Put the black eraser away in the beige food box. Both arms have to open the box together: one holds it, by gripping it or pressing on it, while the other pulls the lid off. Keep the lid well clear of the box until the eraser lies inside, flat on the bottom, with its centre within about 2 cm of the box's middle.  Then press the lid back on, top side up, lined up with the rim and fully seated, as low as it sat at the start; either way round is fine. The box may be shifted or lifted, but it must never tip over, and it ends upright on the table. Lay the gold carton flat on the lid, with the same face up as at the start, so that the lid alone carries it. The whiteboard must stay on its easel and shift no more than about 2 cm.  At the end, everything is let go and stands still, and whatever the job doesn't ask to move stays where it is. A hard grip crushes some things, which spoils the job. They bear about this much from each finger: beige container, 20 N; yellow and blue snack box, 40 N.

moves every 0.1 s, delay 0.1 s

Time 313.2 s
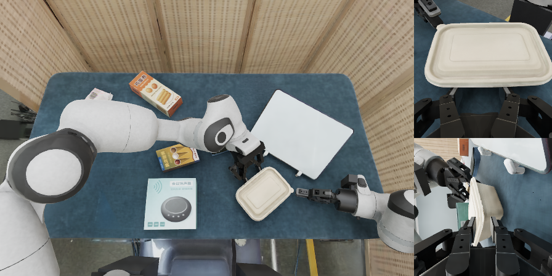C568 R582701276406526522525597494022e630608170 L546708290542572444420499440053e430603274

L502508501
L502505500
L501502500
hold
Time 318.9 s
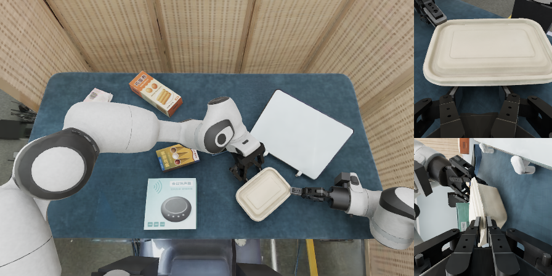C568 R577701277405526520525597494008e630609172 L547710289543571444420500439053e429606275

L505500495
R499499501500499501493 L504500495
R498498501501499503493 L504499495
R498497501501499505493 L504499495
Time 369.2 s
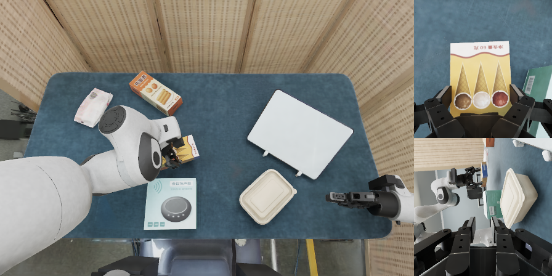C568 R597678269402510514509599492024e628615160 L475691310529595510532500405079e435554224

hold
hold
hold
hold
hold
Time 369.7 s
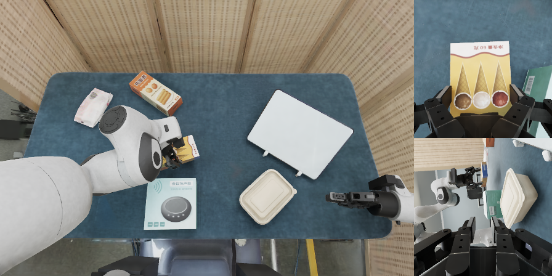C568 R597678269402510514509599492024e628615160 L476691310529595510532500405079e435554224

hold
L507501501
L514500502
L528500503
L541499505
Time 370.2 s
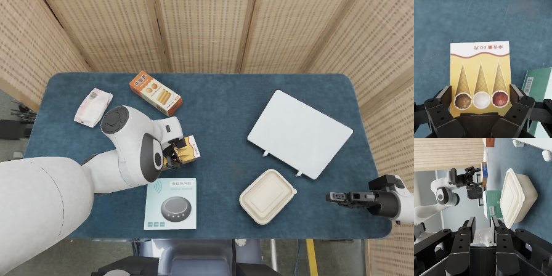C568 R597678269402510514509599492024e628615160 L478691309528595509532500405079e436554224

L544499508
L549500510
L550502511
L551503512
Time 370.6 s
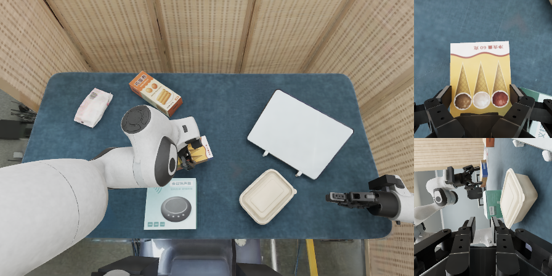C568 R597678269402510514509599492024e628615160 L491689309527596509531500405079e438554225

L552504510501498498500
L552504508501498498500
L550505505500497498500
L550504500500496498500
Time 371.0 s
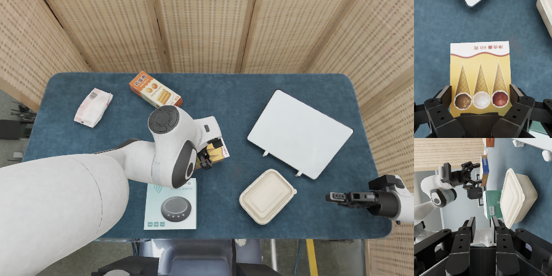C568 R597678269402510514509599492024e628615160 L505689308527596510533500406079e442556228

L549504496500495498500
L546503495501495498500
L544503489501494498500
L543503485501493498500
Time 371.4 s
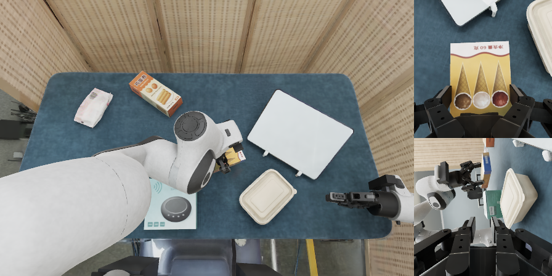C568 R597678269402510514509599492024e628615160 L518689304527596511538500407079e446557229

L541503483501492498500
L541503479501491498500
L540504477501491498500
L539504475501490499500
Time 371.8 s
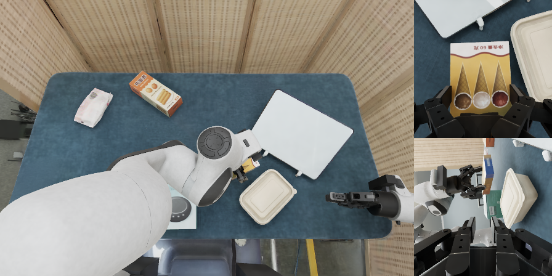C568 R597678269402510514509599492024e628615160 L530688296526596514546500411079e450558227

L528504483500493499500
L528504483500493498500
L529503483501492498500
L533503479501491498500
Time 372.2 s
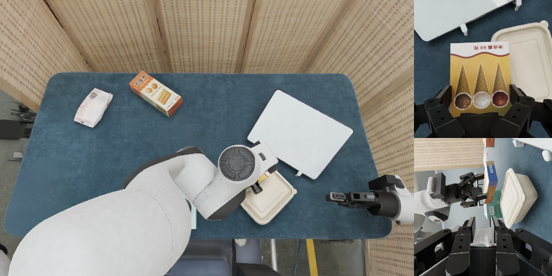C568 R597678269402510514509599492024e628615160 L538689288524596516553500415079e455558224

L528503484501493498500
L531503482500494498500
L531503484501493499500
L531503484501493499500
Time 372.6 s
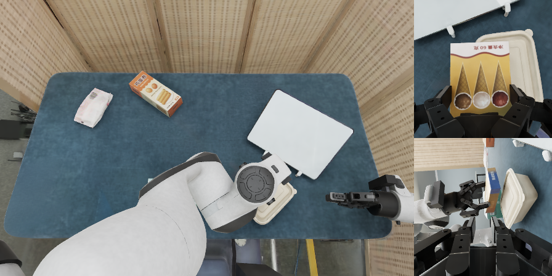C568 R597678269402510514509599492024e628615160 L545688280523596518559501419079e458558221

L530504485500493499500
L527508487500495499500
L521511492500496500500
L516513497500496500500
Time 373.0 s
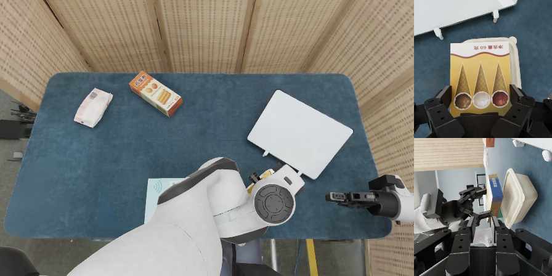C568 R597678269402510514509599492024e628615160 L552689274523595520564501423079e461559219

L514513499500497500500
L513511501
L511511502
L510511504
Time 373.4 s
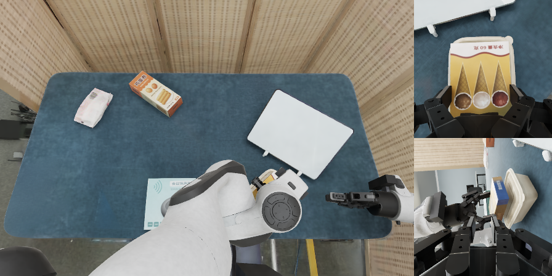C568 R597678269402510514509599492024e628615160 L554691272522595520566501425079e464560219

L508512505
L508511505
L508510505
L509508504
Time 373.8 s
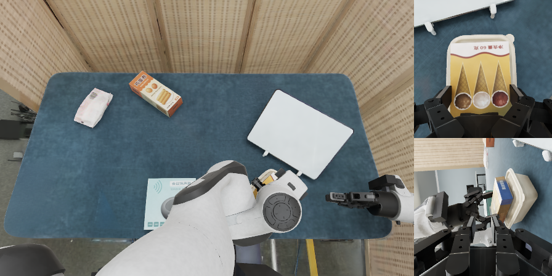C568 R597678269402510514509599492024e628615160 L554693273521596520566501425079e465561219

L509506504
L509505504
L509504504
L509504504
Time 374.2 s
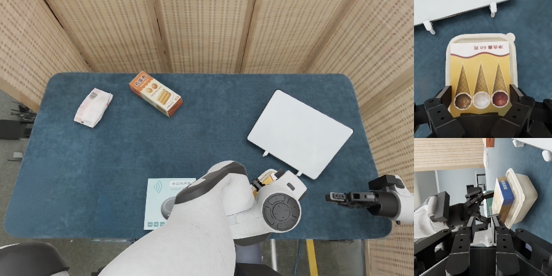C568 R597678269402510514509599492024e628615160 L554694273522595520566501425079e466561220

L508504504
L506503503
L503502502
hold
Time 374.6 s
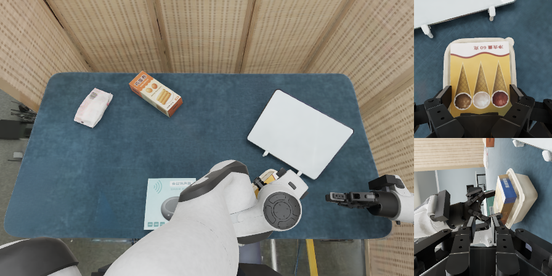C568 R597678269402510514509599492024e628615160 L556695274523595521566501425079e467562221

hold
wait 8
L499499499500500500506
L499499499500500500506
L499499499500500500506
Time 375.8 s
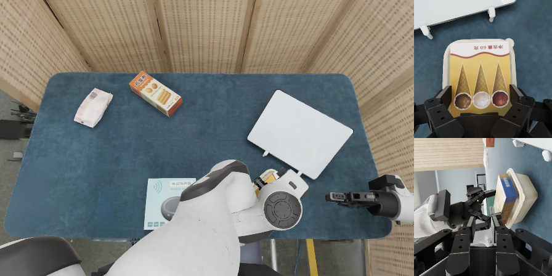C568 R597678269402510514509599492024e628615160 L556695274523595521566501425085e468563221

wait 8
L499499499
L499498499
L499497499
L499497499
L499496499
L499496499
L499495499
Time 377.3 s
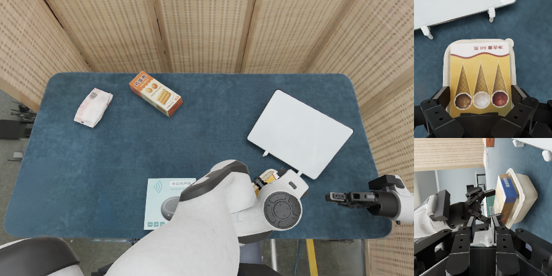C568 R597678269402510514509599492024e628615160 L556695274523595521566501425085e467562221

L499495500
L499495500
L499495499
L499496499
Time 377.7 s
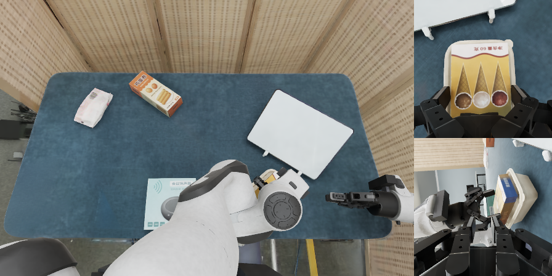C568 R597678269402510514509599492024e628615160 L556694274523595521566500425085e467562220

L499496499
L499496499
L499496499
L498496499
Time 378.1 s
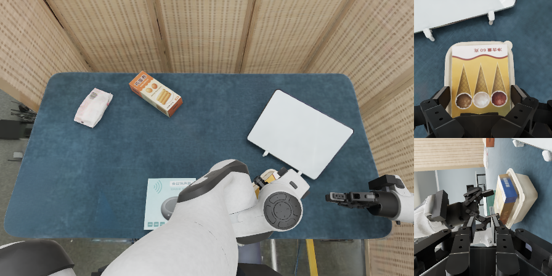C568 R597678269402510514509599492024e628615160 L557693274524595521566500425085e466562220

L498498499
L498499499
L497500498
L497500498
